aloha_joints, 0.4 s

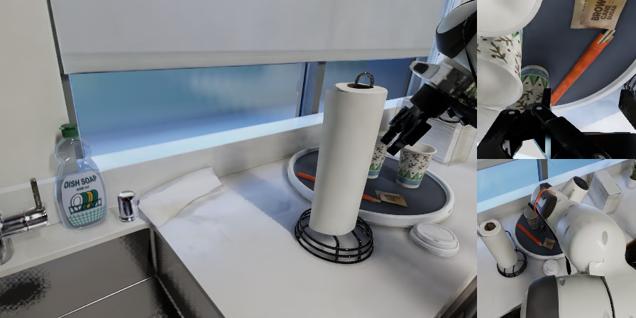R joints -39 15 26 -111 28 133 -88, 650 -81 152, 27 39 -88, -82 57 -1, 68. Camera 140 548 416, 84 -36 -41, -38 -92 5
[-0.674, 0.254, 0.452, -1.934, 0.484, 2.317, -1.535, 0.81]

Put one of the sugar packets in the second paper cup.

[-0.797, 0.242, 0.488, -2.210, 1.034, 2.454, -2.056, 0.81]
